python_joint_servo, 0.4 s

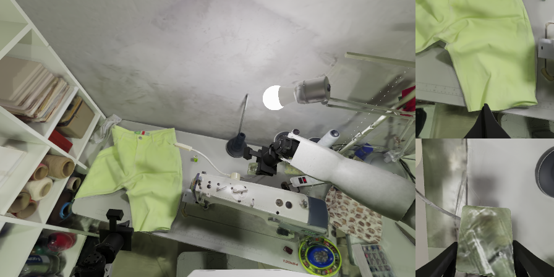R joints -32 -45 68 89 -5 -40 45, 484 -158 177, 3 26 -97, 98 -21 -2, 53. L joints -48 13 12 -116 10 29 12, 263 347 195, 65 -6 -76, -9 -100 1, 0. Torso joints -45. Base. Head 0 60. Camera 161 59 990, 50 0 -87, -1 -100 0
right.servo_j([-0.556, -0.790, 1.183, 1.550, -0.081, -0.702, 0.777])
right.gripper.move(0.053)
left.servo_j([-0.833, 0.220, 0.216, -2.020, 0.167, 0.508, 0.204])
left.gripper.move(0.000)
torso.move(-0.045)
base.move(0.000, 0.000, 0.000)
head.move(0.000, 1.048)

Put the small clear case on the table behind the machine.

right.servo_j([-0.606, -0.593, 1.296, 1.192, 0.027, -0.642, 0.767])
right.gripper.move(0.049)
